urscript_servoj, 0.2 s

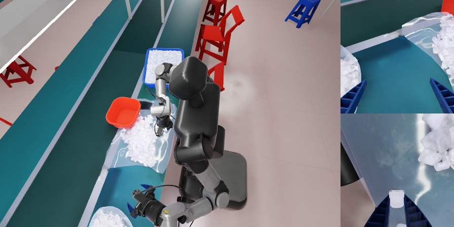R joints -71 -41 87 -124 116 -84 112, 190 -97 41, -5 -7 -100, 98 -17 -4, 21. L joints 31 23 55 -124 -87 -78 -35, 241 409 187, 75 -32 -57, -39 -92 1, 102. Camera 31 498 1203, 11 -53 -84, -98 -20 0
servoj([-1.2338, -0.7148, 1.5170, -2.1724, 2.0273, -1.4700, 1.9622]) # right
rq_move(204) # right
servoj([0.5450, 0.3969, 0.9672, -2.1640, -1.5260, -1.3616, -0.6104]) # left
rq_move(0) # left

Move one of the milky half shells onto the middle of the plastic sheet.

servoj([-1.3212, -0.5461, 1.5459, -2.0738, 2.0058, -1.4376, 1.8615]) # right
rq_move(214) # right
